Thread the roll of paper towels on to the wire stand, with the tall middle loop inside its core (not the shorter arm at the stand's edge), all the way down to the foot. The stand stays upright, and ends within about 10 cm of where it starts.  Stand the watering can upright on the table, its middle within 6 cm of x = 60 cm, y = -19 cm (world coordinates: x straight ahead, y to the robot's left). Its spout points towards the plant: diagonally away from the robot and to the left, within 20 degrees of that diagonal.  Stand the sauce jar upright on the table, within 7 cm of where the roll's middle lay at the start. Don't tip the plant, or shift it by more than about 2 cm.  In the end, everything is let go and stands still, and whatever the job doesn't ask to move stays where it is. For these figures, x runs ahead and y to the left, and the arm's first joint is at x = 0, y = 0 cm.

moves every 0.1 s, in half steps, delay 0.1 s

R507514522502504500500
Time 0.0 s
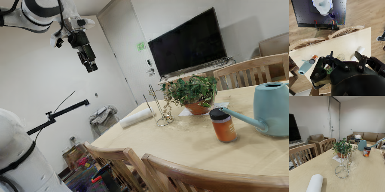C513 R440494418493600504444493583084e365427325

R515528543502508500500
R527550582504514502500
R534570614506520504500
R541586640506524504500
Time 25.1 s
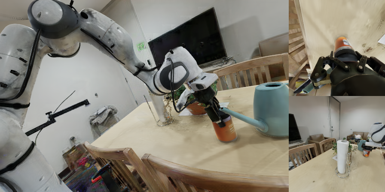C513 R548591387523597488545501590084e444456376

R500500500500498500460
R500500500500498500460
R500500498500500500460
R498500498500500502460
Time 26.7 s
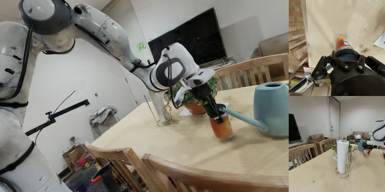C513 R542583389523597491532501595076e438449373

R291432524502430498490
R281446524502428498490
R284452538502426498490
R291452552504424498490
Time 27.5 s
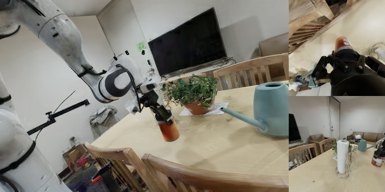C513 R489575407522597508460502592076e414429361

R366472633506430496490
R379476642506434496490
R389480646506436496490
R394482649504436496490
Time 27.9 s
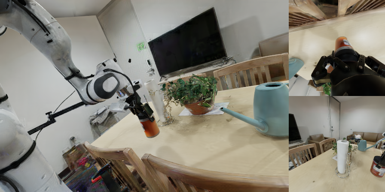C513 R469574427517597516431500572076e408427362

R402484653504436496490
R406490657504438498490
R414498662502438500490
R421504668500436500490
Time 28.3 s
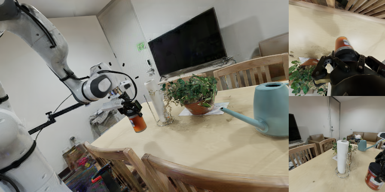C513 R453571450512597523411500545076e407429367

R433510677500434500490
R444514684500434500490
R458518691500434500490
R471522694500434498490
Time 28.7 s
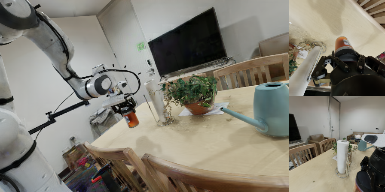C513 R442572474503597525401500513076e412435377

R487528699500434498490
R497532701500434498490
R503534702502434498490
R507536704502436498490
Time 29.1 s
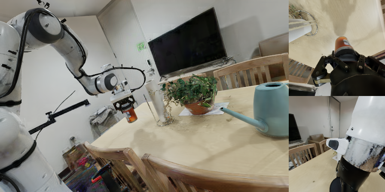C513 R438574500494597525402499479076e420447389

R508542684502444498490
R507548666502452496490
R506558624500466496490
R506564590500476494490
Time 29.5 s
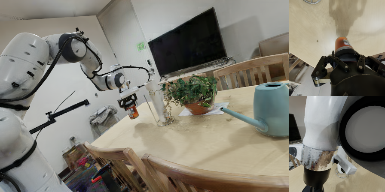C513 R439579522486596523411498455076e426464401

R506560558500486494490
R504550538500492494490
R504536526499496492490
R501524520499496492490
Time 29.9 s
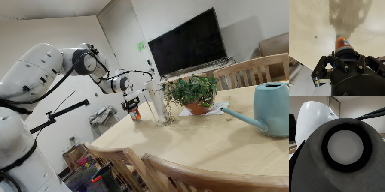C513 R439588526484596523413497451076e428475406

R499514518499496492490
R499510518499496492490
R499506516499498490490
R497502514499498490490
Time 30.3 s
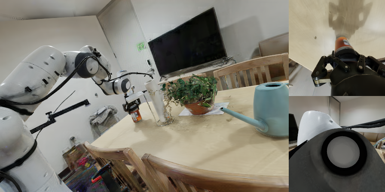C513 R440590527484596523413497451076e428478407

R497500514499498490490
R499500514499498490490
R499500514499498490490
R499500510499500492490
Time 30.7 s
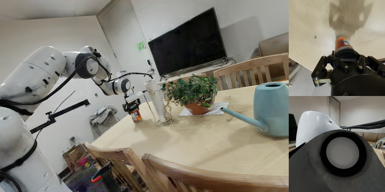C513 R439590528485596523414499449076e427478408

R501502508
R502502504
R504502500
R504500498
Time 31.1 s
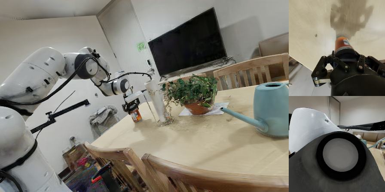C513 R439590529487597522414501449076e426478408

R504500498
hold
hold
hold
R498498500500500502514
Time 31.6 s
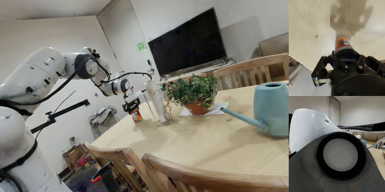C513 R440590529488597522413501450076e426479408

R498498500500498502508
R498498500500500502508
hold
R496504496
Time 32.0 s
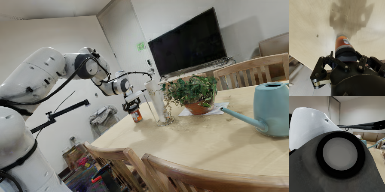C513 R440589529488597523413501450084e426479408

R494506494
R494506494
R496506494
R496506494
R498504494
R498502496
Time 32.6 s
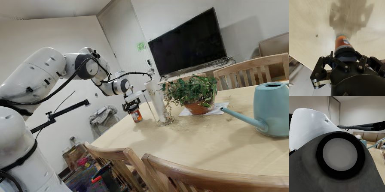C513 R440590529487597523413500450084e426479408

R509478479
R518458465
R530422434
R540390407500500498500
